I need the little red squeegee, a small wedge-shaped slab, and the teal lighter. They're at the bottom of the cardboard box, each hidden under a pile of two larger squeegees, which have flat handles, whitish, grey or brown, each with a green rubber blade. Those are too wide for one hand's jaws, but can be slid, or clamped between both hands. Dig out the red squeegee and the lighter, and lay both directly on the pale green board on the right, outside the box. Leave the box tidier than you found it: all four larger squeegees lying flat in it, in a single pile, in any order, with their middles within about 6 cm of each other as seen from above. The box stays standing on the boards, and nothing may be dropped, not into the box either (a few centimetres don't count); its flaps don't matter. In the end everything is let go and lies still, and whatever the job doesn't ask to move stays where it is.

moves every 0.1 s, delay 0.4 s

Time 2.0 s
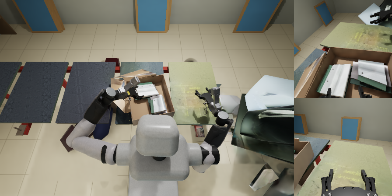C561 R593734398478528593597501523070e578759275 L487725388560564547546521413070e395719306

L497515494499501509500e496481505
L495513495500501508500e496484503
L494512495500501506500e496487500
L494510496499500505500e497489500
L496507498499500504500e498492501
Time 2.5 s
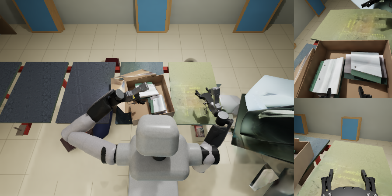C561 R593734398478528593597501523070e578759275 L490734383551575543536526411070e393709311

L497503499e499495501
L498501500e499498499
hold
hold
hold
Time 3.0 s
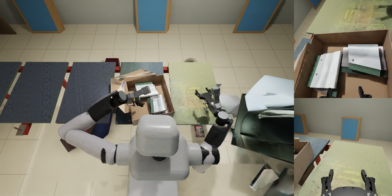C561 R593734398478528593597501523070e578759275 L488739381544580541533528410070e391703312

hold
R497498502500499500500e501500502
R487492506502496500500e503500506
R472484511504491500500e507499513
R457476515506486499500e511498520
R445469517507483498500e515496526
R435465516508479497500e517493532
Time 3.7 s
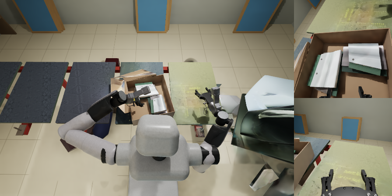C561 R592734398477528593597501524070e578759277 L487739381544580541533529410070e391703312

R427463511508476496500e520490536
R423464505508475494500e522486539
R421467498507474492500e524482541
R422474490506473490500e525478542
R427482484505473487500e526473541
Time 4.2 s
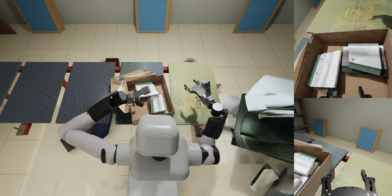C561 R566721405451520585586495550070e585756287 L487739381544580541533529410070e391703312

R436493479504474486500e526469539
R447503477502476484500e526465535
R460514477500479483500e526462532
R473519479499482482500e526459527
R487526482497485481500e525457522
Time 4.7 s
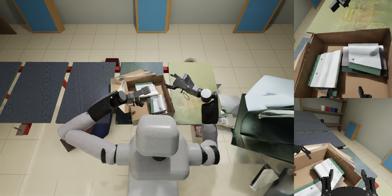C561 R527709401421524556552478583070e597746306 L487739381544580541533529410070e391703312

R500529485496488481500e524457517
R511530490495491482500e523458512
R521528494494494484500e521459507
R528525497493497485500e520462502
R532523499493499487500e518465499
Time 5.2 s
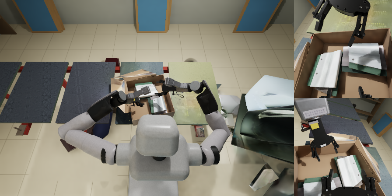C561 R511719389417550526513472595070e609728319 L487739381544580541533529410070e391703312

R533519500494500489500e516469496
R534515501495502491500e514474494
R530510501495502493500e511479494
R526508501496502494500e508483495
R519505502497502496500e506488496
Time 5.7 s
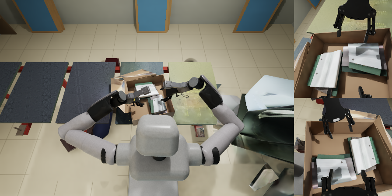C561 R520732385430570511498483598070e618711322 L487739381544580541533529410070e391703312

R511502501498502498500e504493497
R505500501e502497498
hold
hold
hold
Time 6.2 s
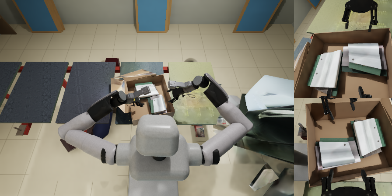C561 R534738385439579507500492600070e623701319 L487739381544580541533529410070e391703312

hold
R500504499500498493500 L504504497500502505485
R499509499501495485500 L508507495499504510485
R496505499501496489500 L509505495499504507490
R496504500501496489500e491478515 L508504498500503508482
R499508500501495485500e487472519 L508508496499504511484e510455525
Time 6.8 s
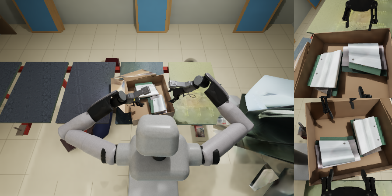C561 R535739385441581506500492600070e623699319 L487740381542580541533529410068e392702313

R498503500501496489500 L504503499501503509489
R499503501501496488500 L504502501501503509482
R500509501501496484500 L507507496499504511484
R496506500501496489500e485475514 L505504499500504509490
R497505499501496489494e484470513 L505503500501504509482
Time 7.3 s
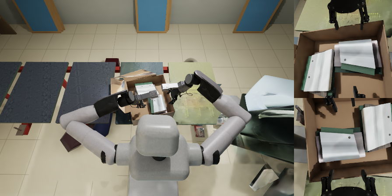C561 R535743384460592502491494599070e618691327 L491744378533587537522531408042e396691323

R502506501502495484494 L508507497500504511484e526464520
R498504501501496488500 L506505498500503509489e522468514
R497507501501497493500 L503505502501502506487
R500512501501498493500e486483507 L503510501500502505489
R499515499500498492500e483480508 L504514497499502505500
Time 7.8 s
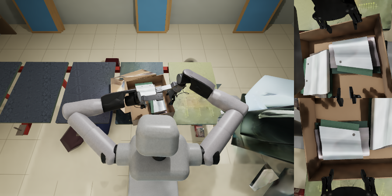C561 R535747383482598501484496599067e611682334 L495747376521591535511533406017e403678331

R501510501501498493500 L503512498500502504500e515485507
R499511501501498497500 L502512498e512483504
R499514501 L499511503
R499517499e493493502 L499514501
R499517499e492490502 L500515500
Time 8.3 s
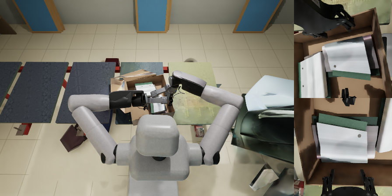C561 R534752383496600501479499598065e603675339 L497751375513593534504534406000e412671337

R501513501 L501515499e511489504
R500514500 L501515500e514484504
R499516499 L498513503
R499512498e494498503 L498509501
R499510499e494495503 L500509500e510492503
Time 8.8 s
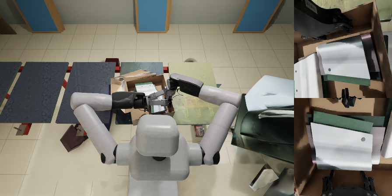C561 R534759384497600501478498598065e600673340 L498757375513593534503534406000e415668339

R500509501 L501510501e512489503
R499510500 L498509502
R495508497498500504500 L502505502
R492504496497500509500 L507502502
R493502498497500509500 L508501501e514491504
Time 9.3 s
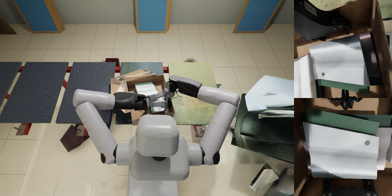C561 R534764384498600501478498598065e599673341 L498763375513593534503534406000e419664340

R495501497498500505500 L506500501e513489502
R494501496499499502500 L506498502
R494500496 L505498502
R492500495499498502500e496495501 L507498501501501498500
R490499494499498502500e496495502 L508497501501502497500
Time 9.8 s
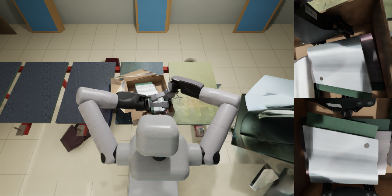C561 R532766383489599499478499598065e602676340 L499765376512593534503534406000e423662342

R490498494499497502500 L509497501501502497500
R489498493499497502500 L510497501501501497500e505495500
R487498492498496502500 L511496501501501497500e506495501
R486497491498496503500 L512496502502502497500
R486495492499496503500 L512495502501502497500
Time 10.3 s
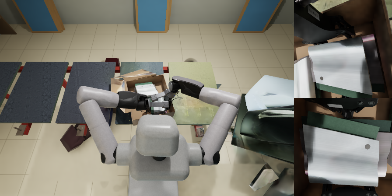C561 R532767383488599499479499598065e602675340 L500765376512593534503534406000e425660342

R485493492499496504500 L511493502501502498500
R484490491498496506500 L509491502502502498500
R483486491498496508500 L508489502502502498500
R483488492498497506500 L509490503502502498500
R485491493499497504500 L510492504502502498500
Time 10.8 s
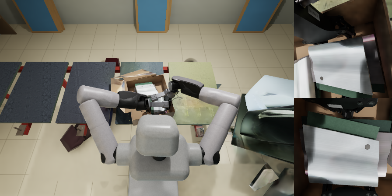C561 R532767383488599498479500598065e601675340 L500765376511593534503534406000e426659341

R485493493499497504500 L511494504502502497500
R485493494499497504500 L511494504502501497500
R485493494499497504500 L511494504502501497500
R486493493499496503500 L511494504502502497500
R486494493499496503500 L512493504502502497500
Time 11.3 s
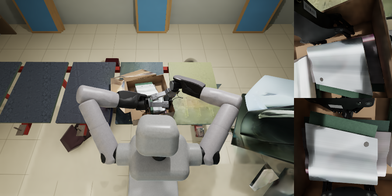C561 R531765382485599497479500598065e603675339 L499764376510594534502534406000e426658341

R486494494500496503500 L511493505502502497500
R486494494500497504500 L511493505503501497500
R482482493499497508500 L508482504503501499500
R478470491497497511500 L505471503502502500500
R477466495498497510500 L503464507503502499500
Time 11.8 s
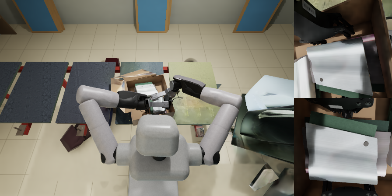C561 R531765382485599496479500598065e603675339 L499764376510594533502533406000e426657341

R476468498499497508500 L502464512504502498500
R473470507499497505500 L499467520503502498500e496478483
R471474514499496503500 L494469530503502498500e495480483
R469476518499496503500 L489470537504501498500
R469477517499496503500e468485512 L489471537504501498500
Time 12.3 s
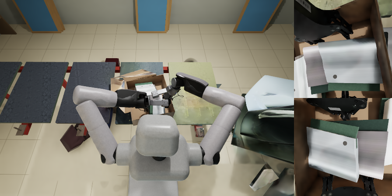C561 R527757383476597496480500598065e604674338 L496756375507594532501532405000e424653337

R472485512499497503500e472487509 L493481530504501498500
R478495506499496502500 L498489525504501498500
R480501501498496502500 L500495520503501498500e494510503
R480503500497496502500 L501496519503501498500e492512504
R480504499497496502500 L501497518502501498500
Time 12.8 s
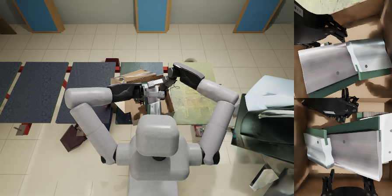C561 R519747394474596496480498598065e595670343 L489746385507595531500532405000e421646331

R480504498498496502500e482497505 L502496517503502498500
R481505498498496502500e481496504 L502497518503502498500
R480504498498496502500 L502498517503502498500e495511504
R479504499498496502500 L501499518503501498500e494514505
R478506499497496502500 L502499516502501497500
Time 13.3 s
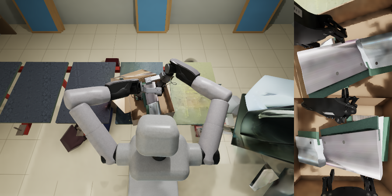C561 R515747401474596497480498598065e587669346 L485747392507594532500532405000e419649331

R478507499497497502500 L502499517502502498500
R479507498497496503500 L502499517502502498500
R480506494497496503500 L503498515502501499500e497510504
R480507495498496502500e482501503 L504498515503502499500e496512505
R479508496498496502500e479502503 L504500515503502498500
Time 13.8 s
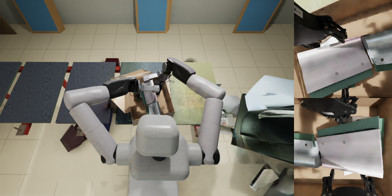C561 R512750407474597497481498598065e580670348 L482749397508594532500532405000e417653333

R500500500500500500500 L500500500500500500500
R500500500 L500500500500500500500
R495500495
R496501494 L500500503
R500500498e501497499
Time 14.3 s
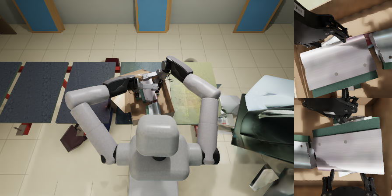C561 R512751411474596497482499598065e575671349 L481751402508594533499533406000e416656334

hold
hold
R499500499
R499500499
hold
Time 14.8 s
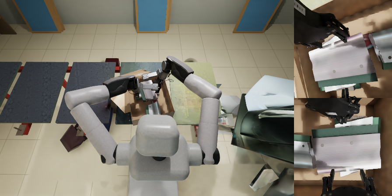C561 R511751410473596496482499598065e576671349 L481751402508594533499533406000e416656334

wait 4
R509491501499500504500 L492488494500502494500
R518483503498500507500 L483476488500504488500
R525478505500504508500 L482475486498498487514
R524478503501507507500 L489481486496493489509e471514476
R519482498502508505500 L498489489496493492519e483514488
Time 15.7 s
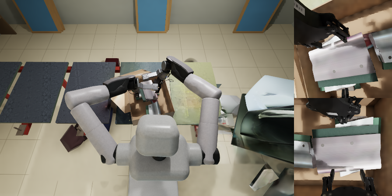C561 R511750409473596496481499598065e577670349 L481750401510594533498533406000e415657333

R514486496503508503500 L502494492496493494512
R511489494502507502500e520485487 L503497493496493496509
R510489495502508502500e518486487 L503497494496493496500
R510492498502506500500 L502499495497496497500
R509492495502505501500 L501498495497496498513
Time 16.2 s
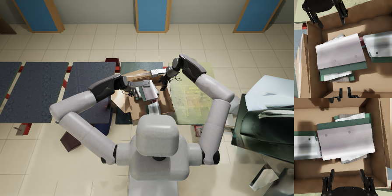C561 R521742409463593500489496599065e590667344 L476741396525592530510528405015e402660322

R509492493502507502500 L502497493496493497513
R510490492502507502500 L503496493496493496509
R510490492502507502500 L503497493496493496500
R506493495501505502500 L502499496497496497500
R505495493501503502500 L502499495497496497514
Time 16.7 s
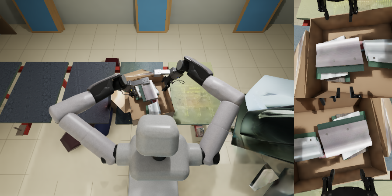C561 R525738407461592508501492600065e598663339 L477740394528592527522521405028e400661322

R505496490501503502500 L502498494496494497514
R507495487501504502500 L502497494496493497509
R507494487501504502500 L503497494496494496500
R505495491501503502500 L502498495497496497500
R505495491501503502506 L502498495497495497513e501494497
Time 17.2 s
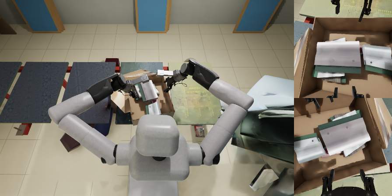C561 R528734403459590513510490599065e606662333 L478739391531592524533514407040e399663321

R505496489501503502506 L502498493496494497513e501492496
R506495487501503502500 L501497494497494497509
R506495487501504502500 L502497494496494497500
R505495490500503502500 L501497495497495498500
R503497495 L503497492495492495513
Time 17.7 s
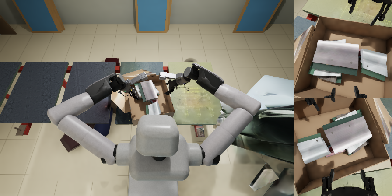C561 R530733397457589517515488598068e613663327 L479737389534591522543505410053e398663320

R502499500 L505497488493488492513e497496492
L506501488493487491509e497496492
L506504489494488492500
L505505491495492494500
L506506491496493494500
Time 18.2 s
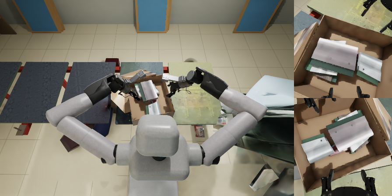C561 R532731393455587520519488597070e617664322 L480735386538590520553497415062e397663318

L507508489495491492500
L506508489495492493500
L506508489495492493500
L508508489494490492500
L506508489495492493500
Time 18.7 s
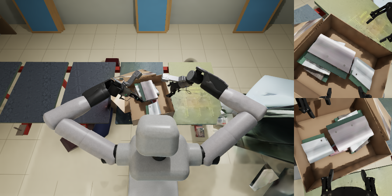C561 R532731393455587519519488597070e618664322 L484737381547586520568479430070e395664315

L506507489495492493500
L508508488494490491500
L506508489495492493500e493515493
L506508489495492493500e493516493
L509506489495491492500
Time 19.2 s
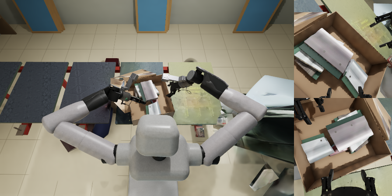C561 R532731393455587520520488597070e618664322 L487740377554581521574466442070e392667312

L508507489495492493500
L506507490495493493500
L505507491495493493500
L506507491496493494500
L505506492496494495500
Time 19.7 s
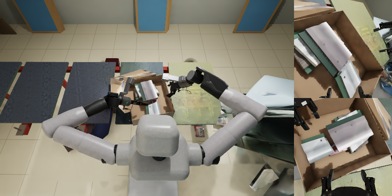C561 R532731393455587520520488597070e618664322 L491743373562575524576450460070e389674308

L505507492496495495500
L504507495497495496500e498511497
L505506495497496496500e498511497
L505505496497496496500
L504505496497497496500
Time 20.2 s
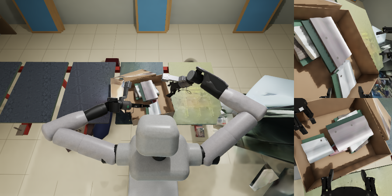C561 R532731393455587520520488597070e618664322 L493745370566570527575440472070e387676305

L504504496498497496500
L502504496498497497500
L503504495498498498500
L503503497498498497500
L504504496498498497500
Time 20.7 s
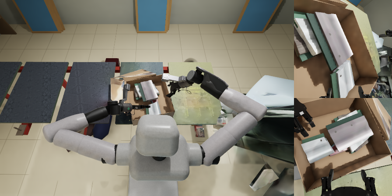C561 R532731393455587520520488597070e618664322 L495748369569566530572434481070e387680304

L503505496497497497500
L504504496497497497500
L503504497498497497500
L504504496498497497500e499508498
L503505496498497497500e499509498
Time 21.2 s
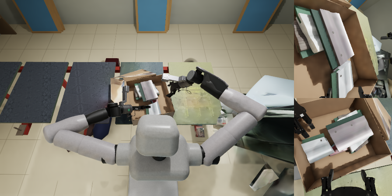C561 R532731393455587520520488597070e618664322 L496749368570564532570430486070e386681304

L503504496498498498500
L502502497
L502500498
L502499499
hold
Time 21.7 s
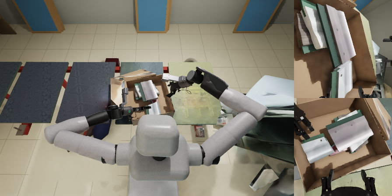C561 R532731393455587520520488597070e618664322 L497751367571562534567427492070e386684304

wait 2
L502506500501501501500
L503512500502503502500
L503516500502503502500
L502516501502503503500
L501512500501502502500
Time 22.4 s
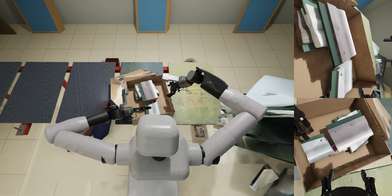C561 R532731393455587520520488597070e618664322 L497751367571562534567426493070e386684304

L504511501
L506513502
L505511501e503509507
L507507501e503510507
L510505502
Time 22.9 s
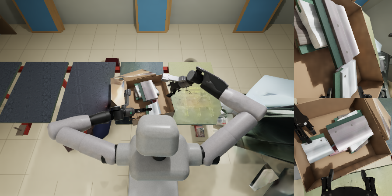C561 R532731393455587520520488597070e618664322 L498757368570563533569429487070e388684308

L510504501
L505499500499502499492
L500493500498503497492
L498489502498504496485e496503491
L498488503499504496488e496504491
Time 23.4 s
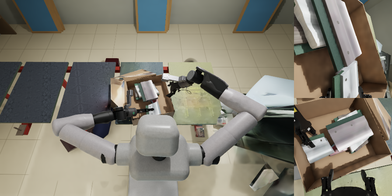C561 R532731393455587520520488597070e618664322 L502761369570563533569429487070e390687313

L499489504499504495483
L500490503498504493488
L502492505497505492481
L503494507496506492486
L502497505497504495460
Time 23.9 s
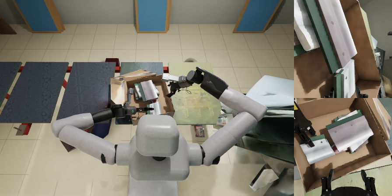C561 R532731393455587520520488597070e618664322 L503757368576560527564425485053e389688312

L500499503499501499466
L501499500500500500479
L501499500500500500493
L501499500500500500493
L501499500500500500493
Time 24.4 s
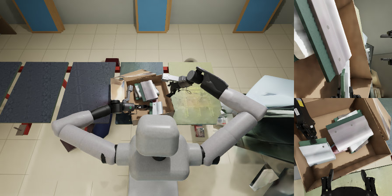C561 R532731393455587520520488597070e618664322 L504754370583552518555418484015e390688313

L499495500
L498490501
L498491501e498503495
L500495501e499505497
hold
hold
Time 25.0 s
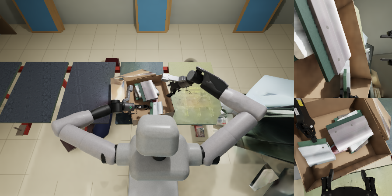C561 R532731393455587520520488597070e618664322 L504753370583553518555418485008e390688313

hold
hold
L497492501500499499493
L494485501500498498493
L491477501500495496493
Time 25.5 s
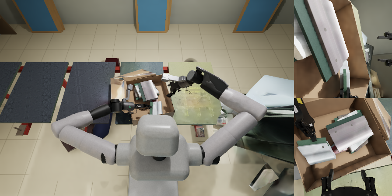C561 R532731393455587520520488597070e618664322 L504752371583552518555418484008e389689311

L490473499499493495493
L489471500499491494493
L488472502502491492493
L492486501500494495493
L498496500499498499493e500530487
L501499500496499501493e503537491
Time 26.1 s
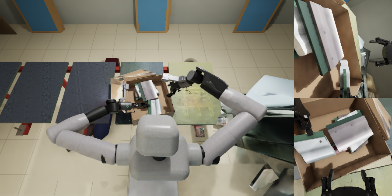C561 R532731393455587520520488597070e618664322 L500743370585548523551415489008e386689304

L496493509498492495493e505551481
L494493509496492496493e518581474
L488488517495486493493e544620466
L481481526495479489493e564631463
L469477537495472486493e566612463
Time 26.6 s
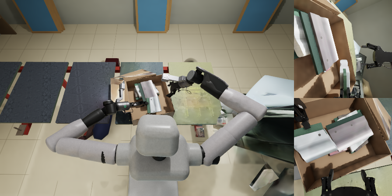C561 R532731393455587520520488597070e618664322 L498737371585543529548413491008e386699296

L465486536494475487493e552574470
L478497524496487491493e529533487
L493501516499496495493
L496501515499497496493
L497500514499498496493
